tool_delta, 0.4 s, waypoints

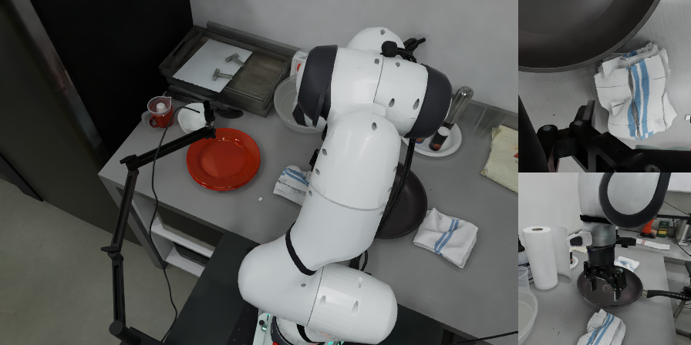R 199 1016 690, -15 98 -13, -69 -19 -70, 89. Camera 1162, 0 84 55, 100 0 0

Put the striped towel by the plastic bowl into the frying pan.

R449538498506508463500
